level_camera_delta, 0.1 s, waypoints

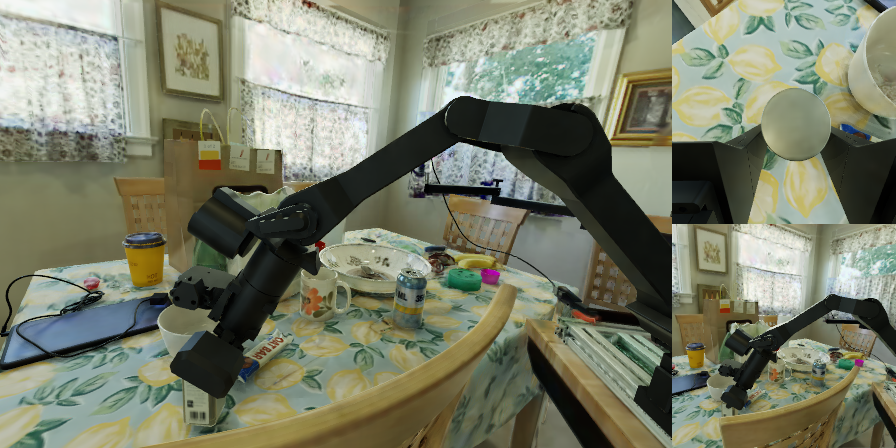R -147 275 345, -50 87 2, 4 0 100, 39. Camera 356, 1 21 98, 100 -7 0

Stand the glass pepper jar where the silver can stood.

R500506500500500500495
